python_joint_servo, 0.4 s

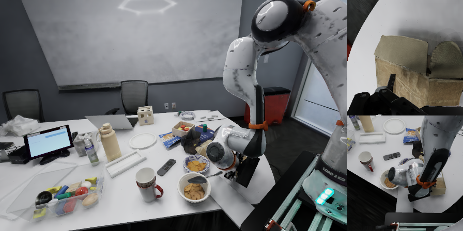R joints -1 39 24 -144 -83 123 95, 307 24 37, 8 -68 -73, -9 73 -68, 88. Camera 12 584 626, 77 -48 -41, -56 -83 -7
arm.servo_j([-0.021, 0.687, 0.416, -2.508, -1.456, 2.153, 1.663])
arm.gripper.move(0.088)

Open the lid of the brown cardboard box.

arm.servo_j([-0.023, 0.678, 0.416, -2.513, -1.454, 2.156, 1.662])
